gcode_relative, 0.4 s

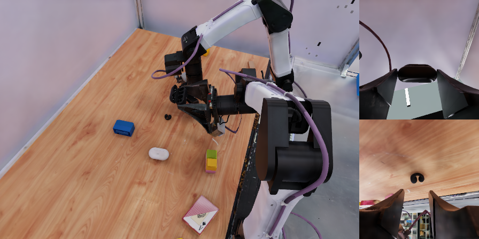R 251 -106 42, -21 15 -97, -57 -82 0, 46. L 279 21 213, 94 25 -25, -25 97 4, 68. Camera 128 441 700, 22 -57 -79, -93 -37 0

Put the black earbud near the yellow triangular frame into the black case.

T1 G91 G1 X-0.1 Y1.0 Z-22.5 A-0.1 B0.0 C3.0 S46.7
T2 G91 G1 X0.0 Y0.0 Z0.0 A0.0 B0.0 C0.0 S53.3
